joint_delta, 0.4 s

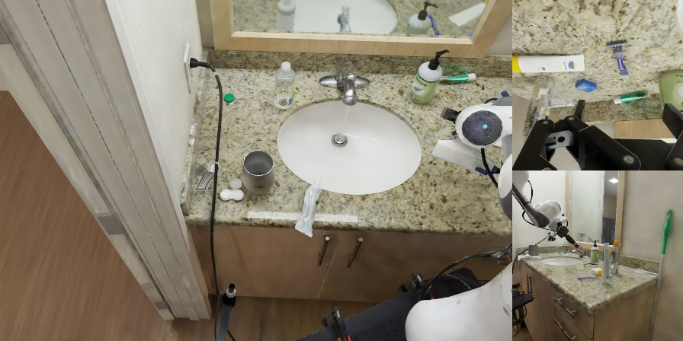R joints -31 5 -13 -133 -111 174 116, 465 -379 141, 43 -56 -71, 79 61 -1, 84. Camera -12 416 1073, 50 -20 -84, -37 -93 0

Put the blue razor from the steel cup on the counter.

R501501500503499500501500
